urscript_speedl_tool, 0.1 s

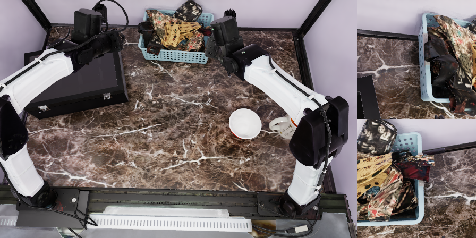R 137 636 522, -3 63 78, 98 16 -10, 36. L -213 646 550, 27 63 73, 95 -30 -9, 31. Camera 824, 0 93 36, 100 0 0

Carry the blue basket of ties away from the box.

speedl(in_tool([-0.003, 0.016, 0.126, 0.01, -0.16, -0.02]), a=5) # right
rq_move(157) # right
speedl(in_tool([0.015, 0.016, 0.125, 0.01, -0.06, 0.00]), a=5) # left
rq_move(173) # left
